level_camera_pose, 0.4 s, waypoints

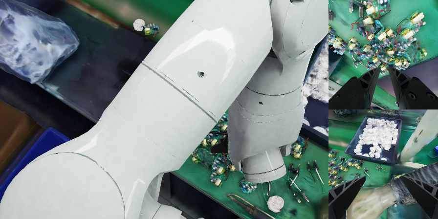R 556 576 12, 18 83 52, 94 1 -33, 89. L 198 723 198, 7 93 35, -95 16 -25, 31. Camera 805, 0 93 37, 100 0 0
R639644253518583552594501467089 L550681299507593535405516475031

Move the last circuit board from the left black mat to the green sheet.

L546664324503599512404506472030
